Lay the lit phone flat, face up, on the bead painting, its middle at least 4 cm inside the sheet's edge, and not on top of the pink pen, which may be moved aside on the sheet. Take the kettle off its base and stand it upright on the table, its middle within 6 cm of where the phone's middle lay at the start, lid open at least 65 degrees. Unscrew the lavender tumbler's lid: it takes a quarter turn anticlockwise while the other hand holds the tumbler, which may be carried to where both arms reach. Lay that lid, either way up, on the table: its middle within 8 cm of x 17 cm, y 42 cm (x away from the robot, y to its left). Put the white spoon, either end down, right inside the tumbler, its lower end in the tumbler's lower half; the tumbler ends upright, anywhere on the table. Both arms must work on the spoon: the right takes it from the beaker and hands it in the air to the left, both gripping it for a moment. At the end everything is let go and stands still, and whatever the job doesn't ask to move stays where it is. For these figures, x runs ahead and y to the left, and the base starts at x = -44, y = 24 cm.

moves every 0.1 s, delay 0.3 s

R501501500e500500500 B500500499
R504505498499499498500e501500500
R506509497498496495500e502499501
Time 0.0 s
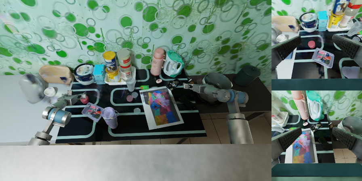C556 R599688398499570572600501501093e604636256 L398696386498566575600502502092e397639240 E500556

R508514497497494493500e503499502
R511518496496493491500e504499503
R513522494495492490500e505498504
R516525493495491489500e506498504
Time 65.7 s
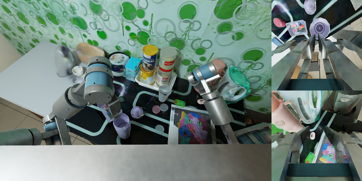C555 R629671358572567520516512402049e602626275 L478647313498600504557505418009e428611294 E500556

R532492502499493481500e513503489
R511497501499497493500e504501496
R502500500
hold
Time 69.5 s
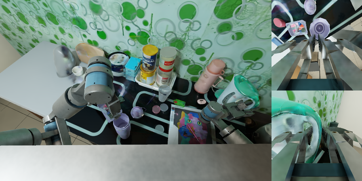C555 R675663338595518527528498404028e628630248 L478647313498600504557505418009e428611294 E500556

hold
R498516488500501500490e496503494
R493546463e491507479
R492551456e491507475
R495525477e495503487
R499504496
hold
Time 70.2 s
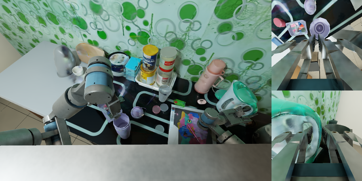C555 R673676325595518526526501403028e627631244 L478647313498600504557505418009e428611294 E500556

hold
hold
R500501500499500500520
R500501500499500500521
R500500500500500500519
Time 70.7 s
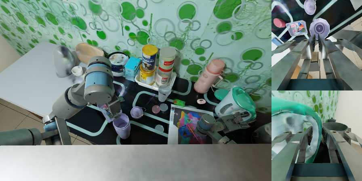C555 R673677325595517526526501404028e626632242 L478647313498600504557505418009e428611294 E500556

R500500500500500500505
hold
hold
hold
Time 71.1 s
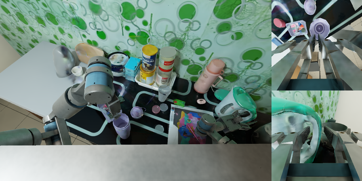C555 R673677325595517526527500404047e625632242 L478647313498600504557505418009e428611294 E500556

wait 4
R482498496e490504499
R450492487e472509496
R444490485e469509495
R471495492e484505498
R494499498
hold
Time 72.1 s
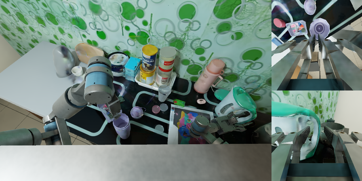C555 R658674322595518527527500404047e620634241 L478647313498600504557505418009e428611294 E500556

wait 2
R496496503503504504500e496500509
R484485513509514517500e488499532
R464471525514521532500e480494556
R439459537517519542500e474487571
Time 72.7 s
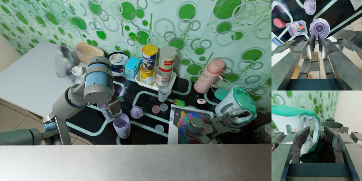C555 R656673321595518525526501403047e616634243 L478647313498600504557505418009e428611294 E500556

R425450541517512544500e473479572
R428448537514505539500e476476562
R451462523509500525500e485482539
R481484510504499509500e495492515
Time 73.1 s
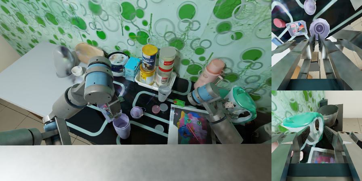C555 R638660332580559509494524403047e608631263 L478647313498600504557505418009e428611294 E500556

R496497502
hold
hold
hold
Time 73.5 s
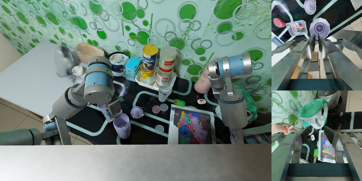C555 R621647340560579516484532406047e603625278 L478647313498600504557505418009e428611294 E500556

R500497500500500500538
R500494500500500500538
R500496500500500500526
R500499500500500500507
hold
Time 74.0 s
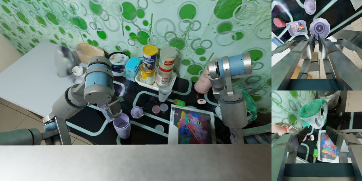C555 R621647339559579515484531406077e603624278 L478647313498600504557505418009e428611294 E500556

hold
R502500501501501500500e500500501
R508500504501504502500e501498503
R515500508502508505500e503495507
R522499511504512508500e505493509
R528499512505514510500e506491511
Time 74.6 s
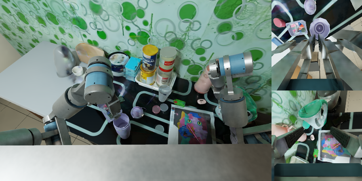C555 R622646340559579515482531407084e603624279 L478647313498600504557505418009e428611294 E500556

R532501514505517512500e507489513
R534502514506519515500e509487515
R535502514508519516500e510486514
R534503514508520517500e511486514
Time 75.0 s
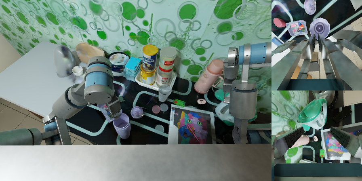C555 R631646345551586510461533414084e605621283 L478647313498600504557505418009e428611294 E500556

R532504514508520518500e512484515
R529504514509519519500e513484513
R526504514510518519500e513485511
R522504514510517518500e513486510
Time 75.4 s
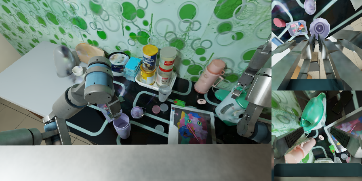C555 R646647351530595508431528433084e609615289 L478647313498600504557505418009e428611294 E500556

R518503514509516516500e512487509
R514502513508513515500e511488508
R510501511507510512500e510490506
R507500508505508509500e507493504
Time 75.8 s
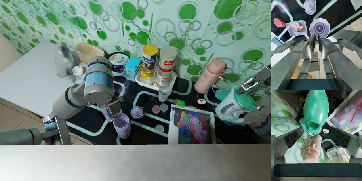C555 R657649357504598517409511460084e614608294 L478647313498600504557505418009e428611294 E500556

R504500505503504505500e505495503
R502499502e502498501
hold
hold
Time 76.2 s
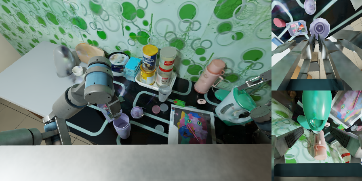C555 R660649360494597524404501470084e617605296 L478647313498600504557505418009e428611294 E500556

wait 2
R499514505e498504497
R497540512499501500500e494512491
R495546512499502500500e494514489
R496524505e496508494
R499505501
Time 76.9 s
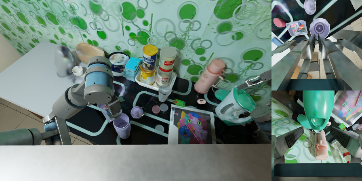C555 R661656363494597525404501473084e617606295 L478647313498600504557505418009e428611294 E500556

hold
hold
hold
R500501500500500500460
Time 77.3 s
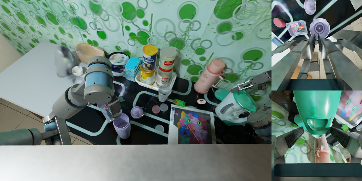C555 R659663364494597524404500473084e616608293 L478647313498600504557505418009e428611294 E500556

R500500500500500500460
R500500500500500500460
R500500500500500500460
R500501500500499500460
R500500500500500500460
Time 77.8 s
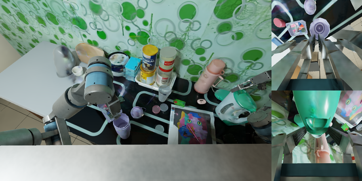C555 R659663365493597525404500473069e616608293 L478647313498600504557505418009e428611294 E500556

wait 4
R500494500506500502490
R500488500512500503490
R500488500512500504490
R500488499512500504490
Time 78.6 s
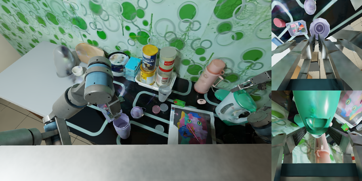C555 R659661365492596528404500473069e616609292 L478647313498600504557505418009e428611294 E500556

R500486498513500504490
R500487498512500503490
R500487497512500503490
R500487497513500504490
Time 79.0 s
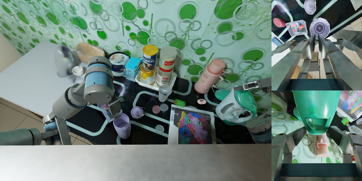C555 R660655365487588546404500473069e615614287 L478647313498600504557505418009e428611294 E500556

R501488497513501504490
R501488495512501504490
R500487494512500504490
R501488495512500504490
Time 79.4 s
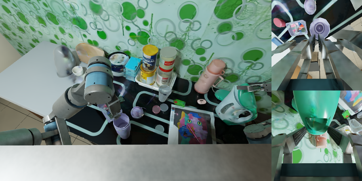C555 R660650364483577561404501472069e613617283 L478647313498600504557505418009e428611294 E500556

R501488494513500504490
R501488492513501504490
R501489492512501504490
R502490492512500504490
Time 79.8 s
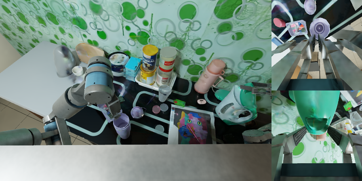C555 R660645362480565573404501472068e612620280 L478647313498600504557505418009e428611294 E500556

R502490491513500504490
R503490491512500503490
R502490491512500504490
R503491490513500504490
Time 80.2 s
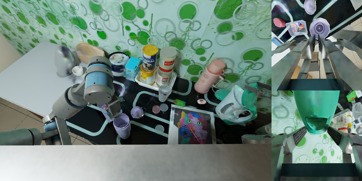C555 R661640358477549584404501473068e610622276 L478647313498600504557505418009e428611294 E500556

R503491490513500504490
R502493491510500503490
R502495493507501503490
R502496494506501502490
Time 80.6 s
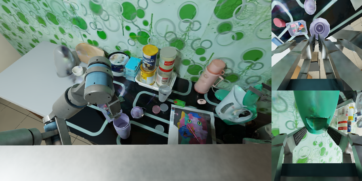C555 R663636354475532591404501473067e610623274 L478647313498600504557505418009e428611294 E500556

R501496495506500502490
R501497495506500502490
R501497496505500502490
R500498497503500501490
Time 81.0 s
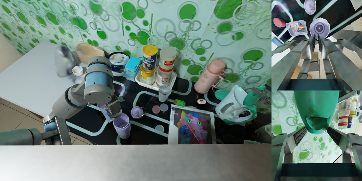C555 R663634351474519595404501473067e611624272 L478647313498600504557505418009e428611294 E500556

R501498497503500501490
R501498496504500501490
R501498496504500502490
R501498496504500502490
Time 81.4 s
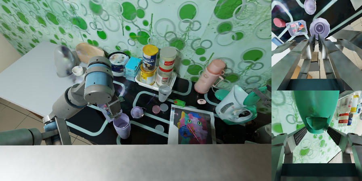C555 R664633349474514596404501473067e611624271 L478647313498600504557505418009e428611294 E500556

R501498496504500501490
R500499496503500501490
R500499497503500502490
R501498497504500502490
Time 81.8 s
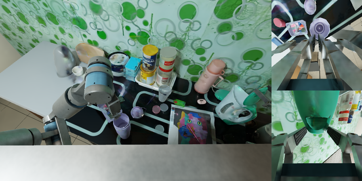C555 R664632348473507596404501473066e612625271 L478647313498600504557505418009e428611294 E500556

R501498496504500502490
R501499496503500501490
R501499497
hold
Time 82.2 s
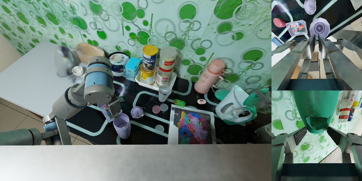C555 R664632347473502596404501473066e612625270 L478647313498600504557505418009e428611294 E500556

hold
hold
hold
R500500500501500501520
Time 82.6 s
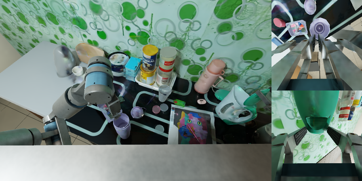C555 R664632346473500596404501473066e613625269 L478647313498600504557505418009e428611294 E500556

R500500500501500501520
R500500500500500500518
R500500500500500500505
hold
hold
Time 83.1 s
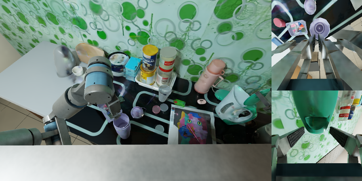C555 R664631346473499596404500473084e613625269 L478647313498600504557505418009e428611294 E500556

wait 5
R504491489e505500498
R509474468e514500493
R510472464e516499492
R505487482e509499496
R501497496
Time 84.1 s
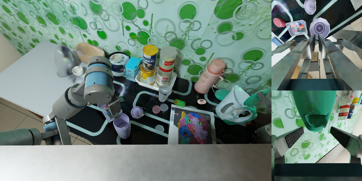C555 R665628342473498596404499473084e614625269 L478647313498600504557505418009e428611294 E500556

hold
hold
hold
hold
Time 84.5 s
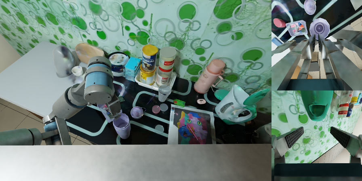C555 R668623335474499596404501474084e618625267 L478647313498600504557505418009e428611294 E500556

hold
hold
hold
hold
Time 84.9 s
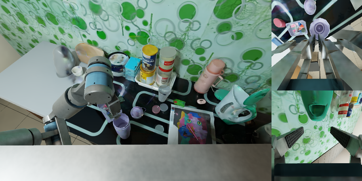C555 R668623335474499596404501474084e618625267 L478647313498600504557505418009e428611294 E500556

hold
hold
hold
hold
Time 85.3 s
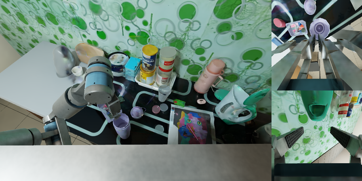C555 R668623335473499596404501474084e618625267 L478647313498600504557505418009e428611294 E500556

hold
hold
hold
hold
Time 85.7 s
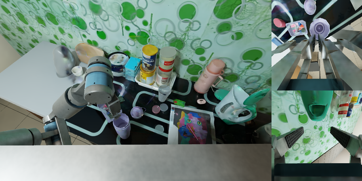C555 R668623335473499596404501473084e618625267 L478647313498600504557505418009e428611294 E500556

done
